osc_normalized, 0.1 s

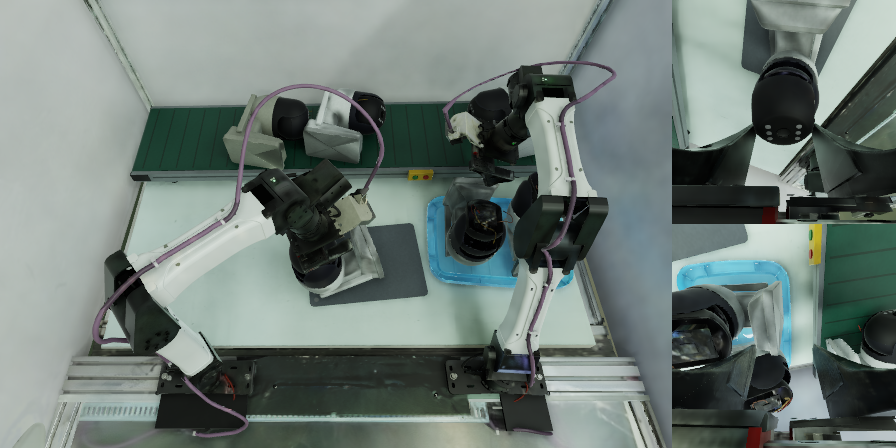R 416 -308 197, 16 33 -93, 99 -10 13, 76. L 214 80 198, 24 -21 -95, -91 -40 -14, 73. Camera -175 8 951, 51 2 -86, 1 -100 -2

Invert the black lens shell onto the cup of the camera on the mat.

[0.000, 0.000, 0.000, 0.000, 0.000, 0.000, -0.76, 0.005, -0.001, -0.006, -0.011, 0.029, -0.005, 0.26]
